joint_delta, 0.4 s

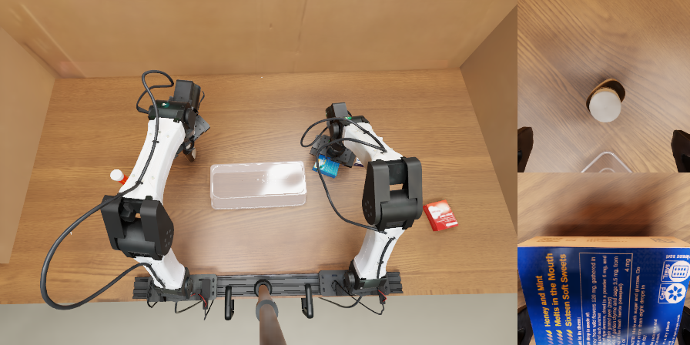R joints 5 121 83 -49 3 28, 402 -226 20, 7 -4 -100, -40 -92 1, 94. L joints -8 110 96 -65 -16 -52, 416 239 156, 22 25 -94, 71 -70 -1, 95. Camera 52 27 912, 32 -1 -95, -3 -100 0

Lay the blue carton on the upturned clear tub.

R501500498500500499492 L500500500500503500491
